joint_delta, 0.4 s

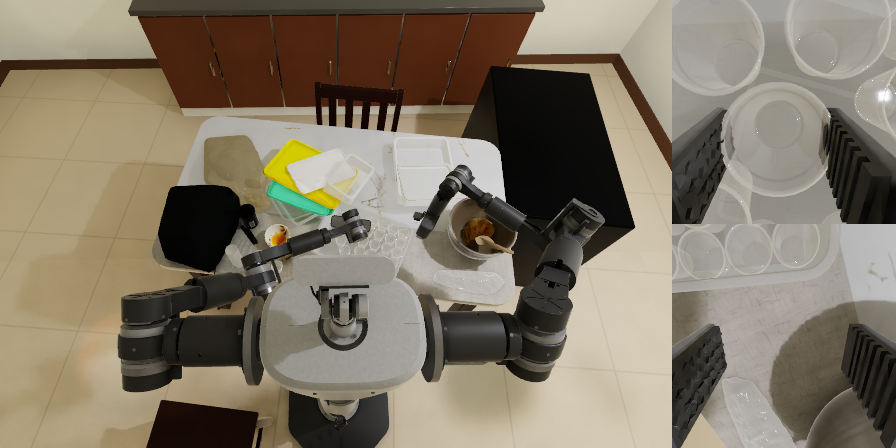R joints -34 53 24 -90 64 87 -13, 492 -318 151, 4 7 -100, 87 -49 0, 57. L joints -119 -115 158 -51 -3 75 -60, 544 -56 52, 30 -5 -95, -18 -98 0, 41. Camera -179 15 1399, 49 -1 -87, -2 -100 0

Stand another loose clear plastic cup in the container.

R500500500500500500500501 L501503505510494484501497
